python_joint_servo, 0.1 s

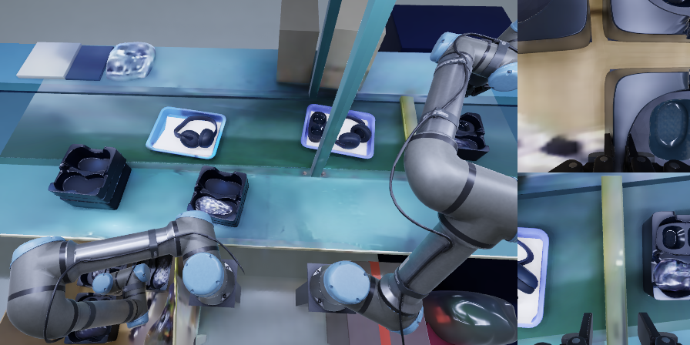R joints -114 -118 -59 -85 94 -18, 618 -613 332, 18 -2 -98, -11 -99 0, 42. L joints 20 -163 -121 12 90 21, -13 634 -346, 4 -1 -100, 100 -1 4, 11. Camera -96 33 1068, 46 3 -89, 5 -100 -1
right.servo_j([-1.987, -2.059, -1.022, -1.492, 1.637, -0.306])
right.gripper.move(0.042)
left.servo_j([0.357, -2.844, -2.112, 0.202, 1.565, 0.362])
left.gripper.move(0.011)

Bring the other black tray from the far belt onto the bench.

right.servo_j([-2.042, -2.308, -0.822, -1.447, 1.645, -0.361])
left.gripper.move(0.000)
